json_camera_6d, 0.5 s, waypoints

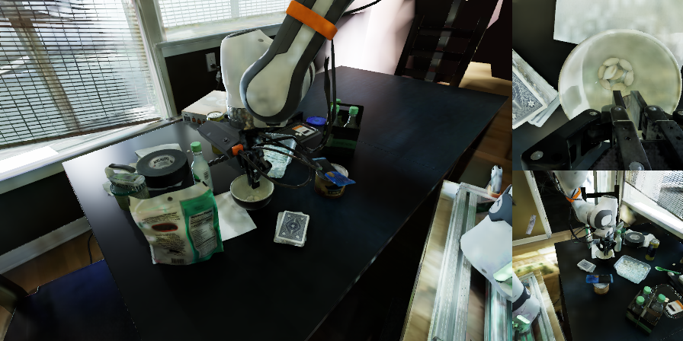R -6 30 652, 6 82 56, -59 -42 68, 13. Camera 480, -4 -81 -59
{"arm": {"position": [-0.006, 0.030, 0.652], "rotation": [-0.801, 0.379, -0.462, -0.595, -0.422, 0.684], "gripper": 0.013}}

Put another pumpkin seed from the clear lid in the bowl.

{"arm": {"position": [-0.012, 0.049, 0.657], "rotation": [-0.790, 0.383, -0.479, -0.612, -0.448, 0.651], "gripper": 0.000}}
